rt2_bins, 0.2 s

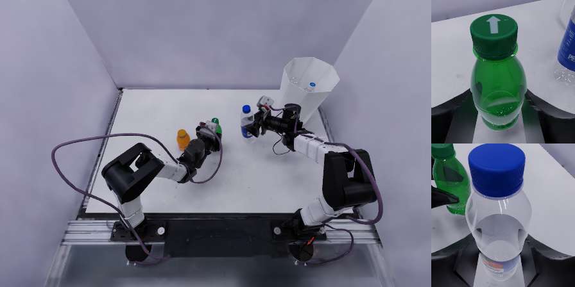R 403 -125 170, 49 84 -24, 87 -49 7, 48. L 381 13 124, 91 -41 -9, -41 -91 2, 50. Camera -111 10 854, 51 0 -86, 0 -100 0

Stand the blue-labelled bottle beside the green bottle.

0 125 126 121 133 130 128 239 129 128 123 128 127 128 233
